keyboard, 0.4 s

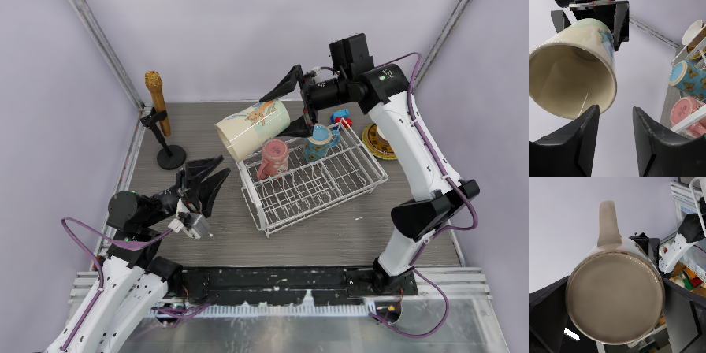R 7 444 406, -92 39 6, 34 85 -39, 79. L -106 497 306, 91 -21 36, 33 89 -32, 34. Camera 856, -2 87 49, 100 2 0

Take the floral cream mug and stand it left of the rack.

R> x19 L> d7 r2 w6 i1 q3 x1
